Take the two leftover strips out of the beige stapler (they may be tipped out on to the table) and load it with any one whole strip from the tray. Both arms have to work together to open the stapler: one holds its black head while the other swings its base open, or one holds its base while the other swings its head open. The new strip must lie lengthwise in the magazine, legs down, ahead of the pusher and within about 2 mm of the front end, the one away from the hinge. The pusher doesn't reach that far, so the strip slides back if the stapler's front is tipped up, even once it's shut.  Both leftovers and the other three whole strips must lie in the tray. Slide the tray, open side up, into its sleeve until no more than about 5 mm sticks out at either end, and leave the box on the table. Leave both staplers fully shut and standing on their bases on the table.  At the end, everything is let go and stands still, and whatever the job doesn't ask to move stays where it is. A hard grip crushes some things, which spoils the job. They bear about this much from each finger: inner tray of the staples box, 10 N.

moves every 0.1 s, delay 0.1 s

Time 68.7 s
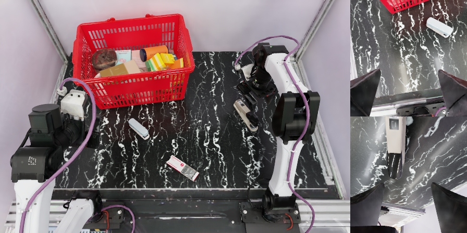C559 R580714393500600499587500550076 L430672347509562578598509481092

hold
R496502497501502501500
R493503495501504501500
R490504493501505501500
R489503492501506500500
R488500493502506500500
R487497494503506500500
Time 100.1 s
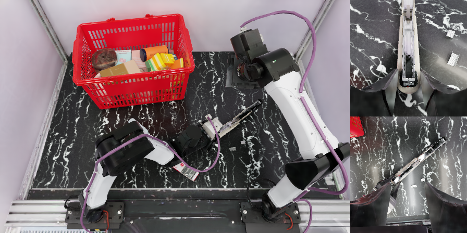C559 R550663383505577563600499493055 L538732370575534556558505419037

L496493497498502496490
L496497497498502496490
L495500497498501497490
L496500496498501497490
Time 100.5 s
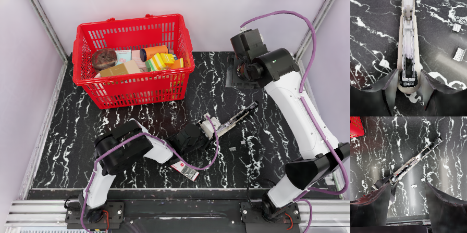C559 R549663383505577563600499493055 L537733370575537555558504419037

L496503496498501497490
L496506495498501497490
L496509495498501497490
L496512495498501497490
L497514495498501497490
L497513495498501497490
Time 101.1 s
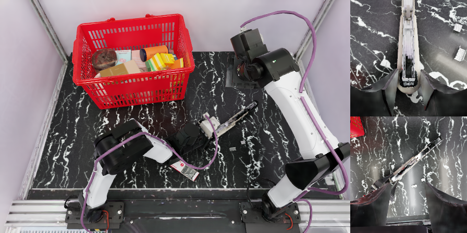C559 R549663383505577563600499493055 L537733371575536555558504419037

L496513494498501498490
L496512493497501499490
L495512493497501499490
L495512493497501499490
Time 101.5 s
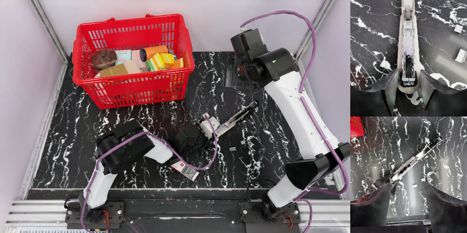C559 R549663383505577563600499493055 L537733371575535556558504419037

L495512493497501499490
L496511494497501499490
L497510495
L498509495498501501490
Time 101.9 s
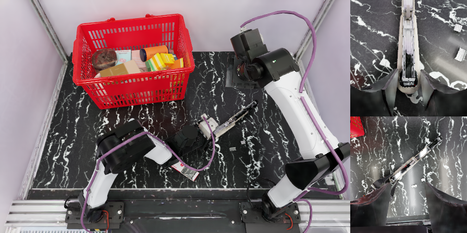C559 R549663383505577563600499493055 L536734371576533556558502419037

L498508495498501502490
L498508496498501503490
L498508496498501503490
L498507496498501503490
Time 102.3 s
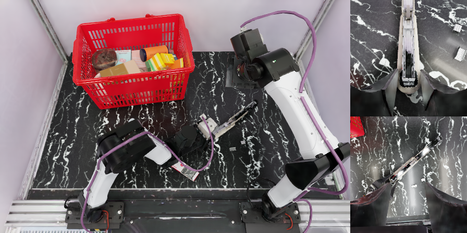C559 R549663383505577563600499493055 L536734371577532556558501419037

L498507496498501503490
L498507496498501503490
L498507497498501503490
L498507497498501503490
L498507497498501503490
L498507497498501503490
L498506497498501503490
L498506498
L498504499
L499502500
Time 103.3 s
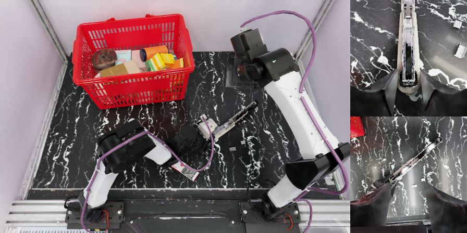C559 R549663383505577563600499493055 L536736370577534554558500418037

hold
hold
L499501500500499501514
L499501500500499501513
L499501500500499501512
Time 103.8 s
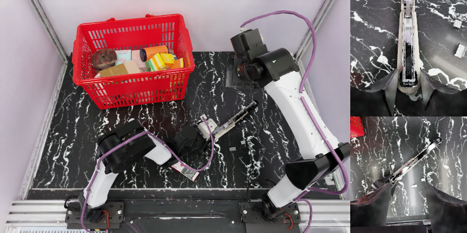C559 R549663383505577563600499493055 L536736370577535554558500418042

L499501501
hold
L499501501
hold
L493486497
L487471493
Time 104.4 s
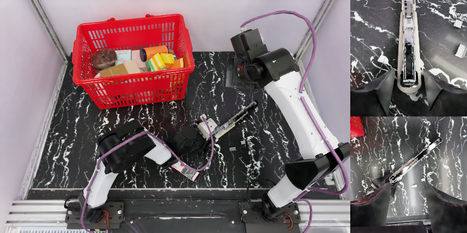C559 R549663383505577563600499493055 L536736370577535554558500418048

L481458487498498502500
L480446485498497502500
L485444485496495503500
L489449483493493505500
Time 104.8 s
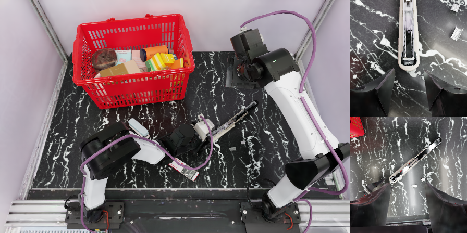C559 R549663383505577563600499493055 L528731364573546551557500418048

L489466482490491509500
L490475484488490512500
L490479487488488512500
L490479488488487512500
